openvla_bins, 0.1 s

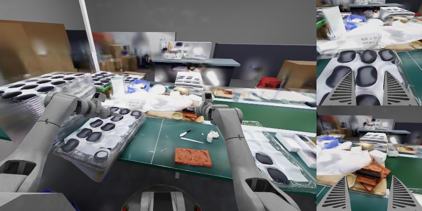R 269 15 876, 3 -6 100, 100 0 -3, 119. L -288 59 843, 25 20 95, 95 16 -28, 83. Base. Camera 613, 0 -87 -50

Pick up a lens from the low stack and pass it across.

128 128 128 128 128 128 253 128 128 128 128 128 128 179 132 128 128
